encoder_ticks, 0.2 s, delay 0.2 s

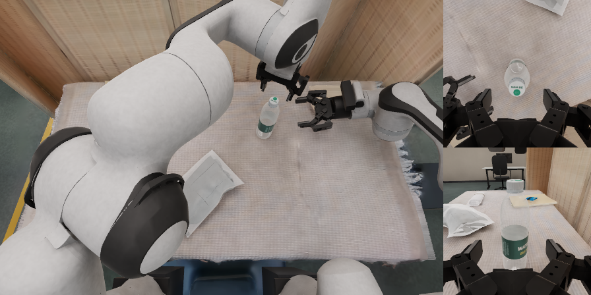R joints 97 -82 -108 -105 -6 115 -149, 576 -264 153, 2 96 -27, 100 -2 -1, 85. L joints -25 33 -15 -77 9 107 122, 574 -166 273, -2 2 -100, 45 89 1, 70. Camera 144 -14 873, 39 2 -92, 0 -100 -2
3153,1110,816,848,1984,3361,349,85,1769,2419,1874,1170,2149,3268,3431,70

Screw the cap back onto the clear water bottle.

3149,1107,816,841,1984,3366,348,85,1769,2402,1874,1187,2143,3247,3413,70
